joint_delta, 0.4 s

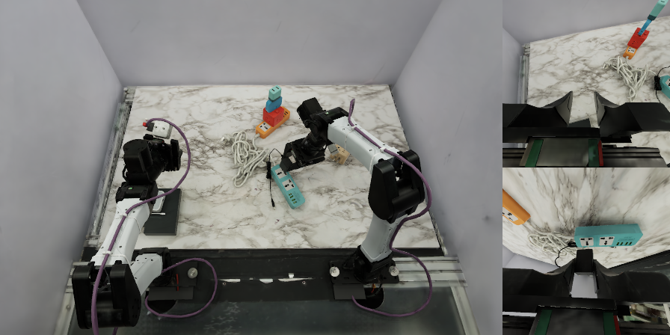R joints 24 105 84 -59 -10 91, 325 -91 116, 8 23 -97, -91 -37 -16, 37. L joints 1 58 33 4 15 5, 339 276 183, 91 -22 -34, -24 -97 0, 45. Camera -168 41 960, 49 -1 -87, -1 -100 0

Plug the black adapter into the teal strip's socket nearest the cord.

R503499477526508522463 L500500500500500500501
